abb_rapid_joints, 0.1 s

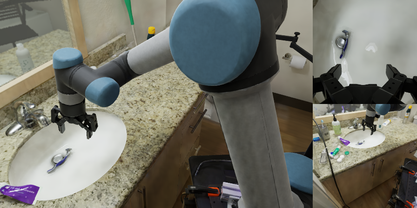R joints -219 -65 101 -133 -86 64, 279 578 42, 3 13 -99, -22 -97 -13, 85. Camera -321 338 631, 78 -4 -62, -5 -100 0
MoveAbsJ [-219.2,-65.1,101.1,-133.0,-86.4,63.6], vmax, fine, tool0;
g_MoveTo 84.8;

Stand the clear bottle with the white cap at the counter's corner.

MoveAbsJ [-220.3,-64.6,98.4,-130.2,-86.6,62.5], vmax, fine, tool0;
g_MoveTo 85.0;
